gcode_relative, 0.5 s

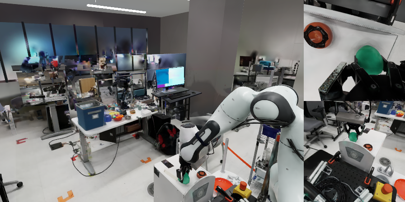R 455 85 28, 1 0 -100, -27 96 0, 54. Camera -160 690 781, 81 -50 -31, -53 -85 0

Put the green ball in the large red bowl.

G91 G1 X10.5 Y-101.5 Z39.6 A0.0 B0.0 C0.0 S13.8
